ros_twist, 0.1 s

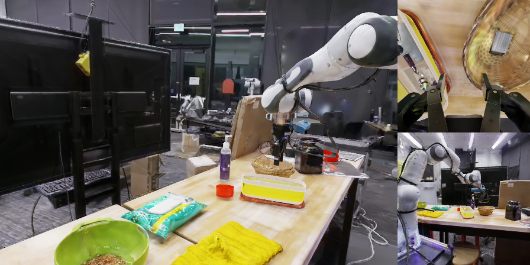R 600 -268 121, 4 -4 -100, 35 -93 5, 54. Camera -21 611 420, 80 -58 -18, -58 -81 3

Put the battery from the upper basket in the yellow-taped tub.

twist: {linear: {x: 0.060, y: -0.079, z: -0.011}, angular: {x: 0.02, y: 0.00, z: -0.18}}
gripper: {position: 0.060}
